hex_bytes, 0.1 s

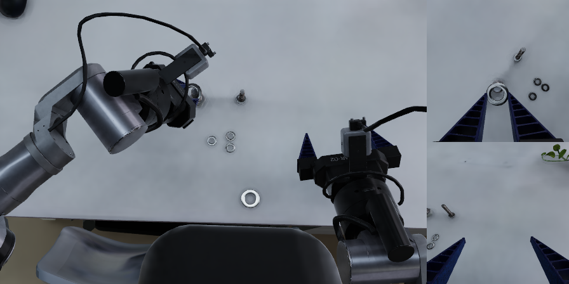R 218 1019 205, -10 58 81, 99 -1 14, 103. L -44 1049 288, 43 84 33, 61 0 -80, 34. Camera 1137, 0 98 18, 100 0 0

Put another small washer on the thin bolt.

80080080080080080000081B806816800800800C4F
